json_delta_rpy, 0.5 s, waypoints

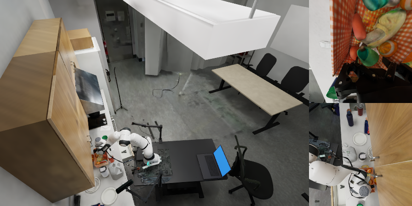R 671 -142 54, 18 -9 -98, 86 49 12, 88. Camera -3 1060 2001, -6 -74 -67, -100 8 0

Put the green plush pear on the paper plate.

{"arm": {"position": {"x": -1.4, "y": -1.1, "z": -8.4}, "rotation": {"roll": 0.1, "pitch": 0.7, "yaw": -1.0}, "grip": 0.50}}
